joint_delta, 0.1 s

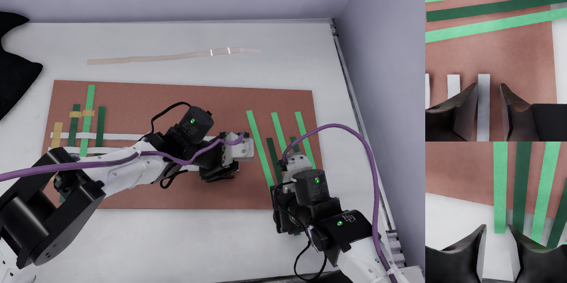R joints 16 54 26 -34 2 5, 183 -255 40, 45 9 -89, 19 -98 -1, 26. L joints -48 127 80 6 38 25, 297 -147 28, -4 -85 -53, -100 2 3, 31. Camera 18 -1 847, 39 -12 -91, -4 -99 11

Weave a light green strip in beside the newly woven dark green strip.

R500501500500500500500 L499509514511495497501
